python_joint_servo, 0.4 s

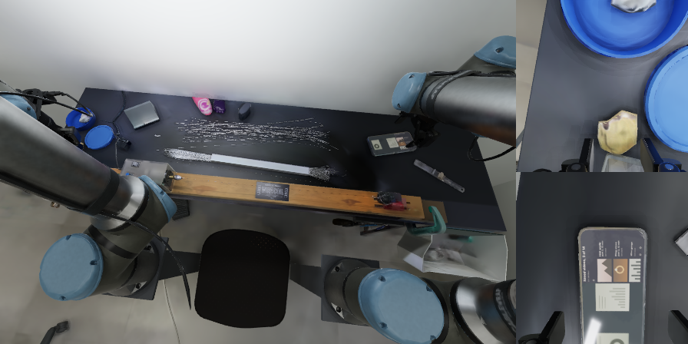R joints -95 -104 -118 -48 92 69, 479 -481 65, 0 0 -100, -97 -26 0, 87. L joints -31 -103 -127 -42 93 43, 333 620 24, -3 -1 -100, 27 -96 0, 43. Camera 49 -38 671, 38 3 -93, 10 -99 1
right.servo_j([-1.666, -1.813, -2.063, -0.830, 1.598, 1.209])
right.gripper.move(0.087)
left.servo_j([-0.543, -1.805, -2.211, -0.729, 1.623, 0.751])
left.gripper.move(0.043)

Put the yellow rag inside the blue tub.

right.gripper.move(0.088)
left.servo_j([-0.544, -1.819, -2.216, -0.711, 1.623, 0.750])
left.gripper.move(0.044)
